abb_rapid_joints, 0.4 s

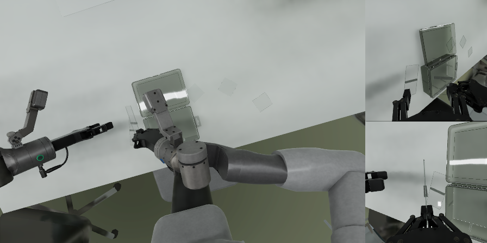R joints 18 28 -63 -116 111 17 -61, 264 76 125, 21 54 -82, -1 -83 -55, 1. L joints -77 69 113 -101 -131 42 0, 313 166 139, -1 -67 -74, -2 -74 67, 65. Camera 381 -93 762, -19 7 -98, -29 -96 -1
T_ROB_R: MoveAbsJ [17.6,27.8,-63.4,-116.1,111.1,16.9,-61.2], vmax, fine, tool0;
T_ROB_R: g_MoveTo 1.3;
T_ROB_L: MoveAbsJ [-76.9,69.3,112.6,-101.5,-130.5,42.5,0.3], vmax, fine, tool0;
T_ROB_L: g_MoveTo 64.8;

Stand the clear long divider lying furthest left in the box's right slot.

T_ROB_R: MoveAbsJ [19.2,28.2,-66.7,-121.7,111.3,14.4,-77.7], vmax, fine, tool0;
T_ROB_R: g_MoveTo 0.0;
T_ROB_L: MoveAbsJ [-78.4,66.0,113.7,-107.1,-133.1,38.6,16.5], vmax, fine, tool0;
T_ROB_L: g_MoveTo 64.5;
